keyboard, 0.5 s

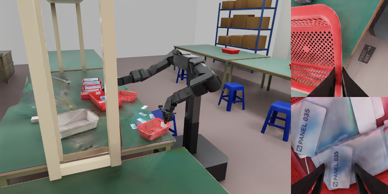R -335 758 2005, -19 98 -11, -17 7 98, 52. L 152 735 1466, -23 97 -9, 73 23 64, 9. Camera 807, 0 34 94, 100 0 0

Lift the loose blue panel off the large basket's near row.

R> f4 w1 L> a1 f12 s1 x9
